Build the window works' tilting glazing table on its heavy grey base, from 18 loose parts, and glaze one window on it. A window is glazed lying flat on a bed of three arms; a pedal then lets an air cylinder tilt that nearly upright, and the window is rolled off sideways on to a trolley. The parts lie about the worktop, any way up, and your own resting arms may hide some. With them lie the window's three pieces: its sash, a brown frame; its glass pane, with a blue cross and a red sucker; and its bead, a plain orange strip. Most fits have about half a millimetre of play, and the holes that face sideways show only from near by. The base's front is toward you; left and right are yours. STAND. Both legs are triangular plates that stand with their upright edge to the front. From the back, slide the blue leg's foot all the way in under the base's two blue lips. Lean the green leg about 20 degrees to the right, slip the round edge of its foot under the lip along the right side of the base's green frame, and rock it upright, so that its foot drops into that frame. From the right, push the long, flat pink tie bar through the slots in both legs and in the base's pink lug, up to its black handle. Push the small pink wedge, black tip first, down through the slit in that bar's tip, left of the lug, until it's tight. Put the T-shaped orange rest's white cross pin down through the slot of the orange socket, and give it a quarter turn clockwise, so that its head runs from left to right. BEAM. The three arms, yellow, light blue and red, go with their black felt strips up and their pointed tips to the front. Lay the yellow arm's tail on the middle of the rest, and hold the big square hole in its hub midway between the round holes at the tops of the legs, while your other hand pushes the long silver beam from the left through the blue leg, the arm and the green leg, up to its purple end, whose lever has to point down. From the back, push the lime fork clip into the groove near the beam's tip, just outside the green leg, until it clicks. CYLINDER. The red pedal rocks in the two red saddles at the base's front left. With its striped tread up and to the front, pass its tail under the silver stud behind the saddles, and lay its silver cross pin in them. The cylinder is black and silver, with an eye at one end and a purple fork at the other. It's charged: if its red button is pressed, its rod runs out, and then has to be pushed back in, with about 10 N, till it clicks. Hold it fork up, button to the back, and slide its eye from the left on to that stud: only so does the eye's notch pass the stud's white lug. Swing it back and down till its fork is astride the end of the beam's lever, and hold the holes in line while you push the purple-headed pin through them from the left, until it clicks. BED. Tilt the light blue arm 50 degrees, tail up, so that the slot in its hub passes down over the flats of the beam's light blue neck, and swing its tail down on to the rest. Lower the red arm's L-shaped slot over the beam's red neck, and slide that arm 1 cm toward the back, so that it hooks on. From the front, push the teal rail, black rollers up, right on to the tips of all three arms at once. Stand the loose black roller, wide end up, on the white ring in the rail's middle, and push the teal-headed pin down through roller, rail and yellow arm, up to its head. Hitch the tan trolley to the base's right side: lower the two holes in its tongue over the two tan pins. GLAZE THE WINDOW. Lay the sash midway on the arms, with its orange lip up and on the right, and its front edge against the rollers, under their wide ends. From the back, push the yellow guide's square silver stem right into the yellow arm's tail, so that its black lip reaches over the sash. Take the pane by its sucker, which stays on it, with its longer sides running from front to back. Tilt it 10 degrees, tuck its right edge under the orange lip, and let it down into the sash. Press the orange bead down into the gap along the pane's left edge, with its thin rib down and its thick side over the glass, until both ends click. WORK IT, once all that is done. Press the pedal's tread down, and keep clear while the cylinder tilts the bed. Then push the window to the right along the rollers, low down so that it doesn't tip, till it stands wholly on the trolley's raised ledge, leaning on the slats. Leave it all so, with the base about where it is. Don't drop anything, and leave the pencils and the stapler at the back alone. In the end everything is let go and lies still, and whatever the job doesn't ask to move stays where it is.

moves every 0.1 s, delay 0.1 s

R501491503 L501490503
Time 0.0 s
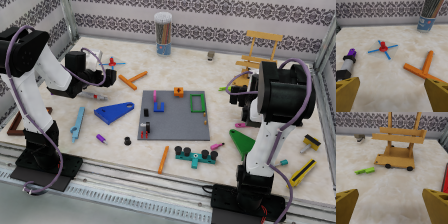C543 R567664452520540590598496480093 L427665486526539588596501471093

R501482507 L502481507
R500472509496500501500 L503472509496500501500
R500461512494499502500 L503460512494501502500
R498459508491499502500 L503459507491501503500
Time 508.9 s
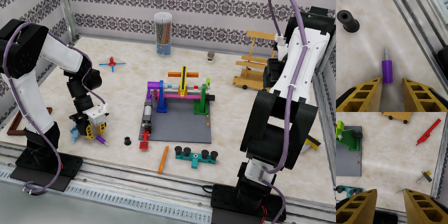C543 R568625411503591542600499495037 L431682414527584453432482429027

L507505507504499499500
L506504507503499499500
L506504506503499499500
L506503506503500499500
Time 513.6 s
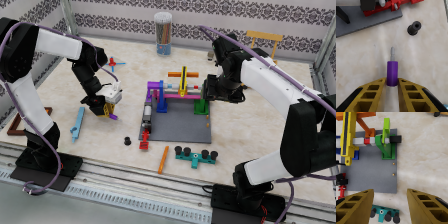C543 R526647423490586550599514495047 L442673434539589478463494407015

R470508512507503508500 L513493521502488497490
R467508511508503509500 L512493521502488497490
R459512508508501510500 L514490524503488496490
R469508508507502508500 L512492520502490497490
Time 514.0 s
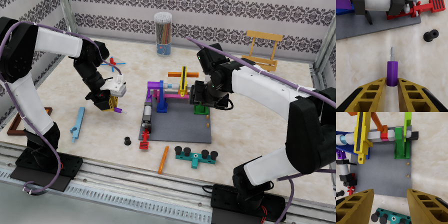C543 R516653423483583553598521497047 L445671440543589485474497404015

R468506509508502509500 L511493518501492497490
R464505510509502511500 L510494516501492497490
R456510507509501512500 L511493517502492496490
R466505507508502510500 L509494514502494497490
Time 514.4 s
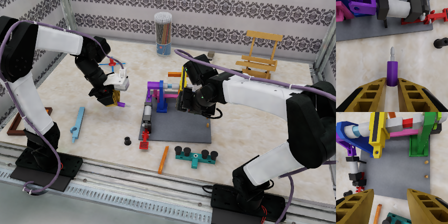C543 R506658422476580555596528500047 L447669443545589490482498402015

R465501510510502512500 L510493514502495497490
R461499513512502515500 L510492515502495496490
R458502511511500515500 L510493515502495496490
R458504513511501515500 L509494514502495496490
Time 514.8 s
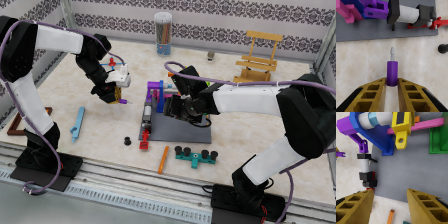C543 R496663422468574559593537504047 L449668446546588493486499401014

R461500516512502515500 L509494514501495496490
R467497516511502513500 L508494513501496497490
R472495516510502512500 L509494513502496497490
R476493516510502512500 L508494511502497497490
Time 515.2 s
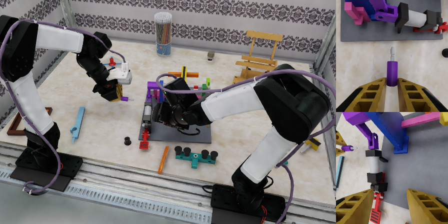C543 R487667424462568563589545506047 L450667448547588495491499400014

R480495513509502510500 L507495510502497497490
R483496511508502509500 L506495509502498497490
R484494511508502508500 L506495509502499497490
R485494511507502507500 L505495508502500497490
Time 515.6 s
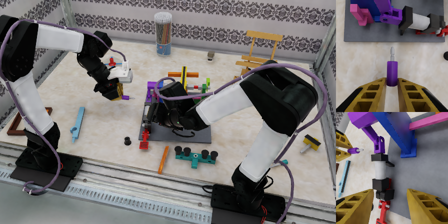C543 R484668427458562566586550508047 L450667448548588496493499400014

R486495509507502507500 L505496508502500497490
R487495509506502507500 L505496507502500497490
R488496508506501506500 L504497506
R488495508506501506500 L503498504
